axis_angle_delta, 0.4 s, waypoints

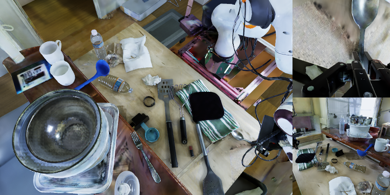R 261 435 14, 8 -20 -98, -94 -34 0, 14. Camera 784 248 917, -29 -34 -89, -75 66 0

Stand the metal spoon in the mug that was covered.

position: 0.8 -2.0 8.8; rotation: 0.60 -0.16 -0.78 3.8; gripper: 0.0
